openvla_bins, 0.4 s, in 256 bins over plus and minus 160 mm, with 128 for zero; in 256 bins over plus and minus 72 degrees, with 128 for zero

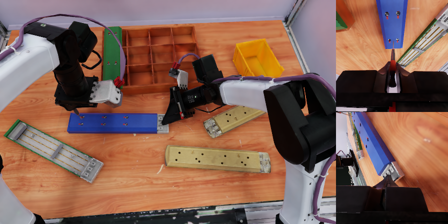R -9 24 748, -85 27 45, 46 -6 89, 0. L -264 -17 661, -6 48 87, -4 87 -49, 13. Camera 697, 2 -46 -89

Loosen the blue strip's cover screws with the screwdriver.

128 128 128 128 128 128 0 128 131 134 128 128 128 0
